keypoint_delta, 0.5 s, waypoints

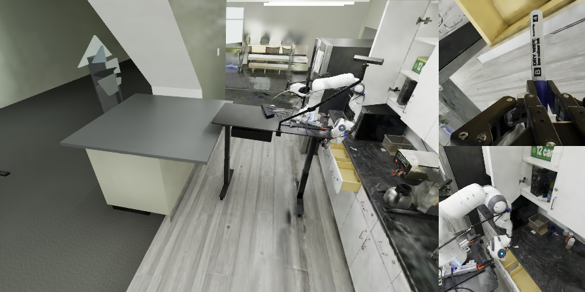R 1229 1303 2146, 7 78 62, -70 48 -53, 17. Camera 1355, 0 54 84, 100 0 0

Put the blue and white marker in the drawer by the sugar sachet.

R534543483536521457581506463
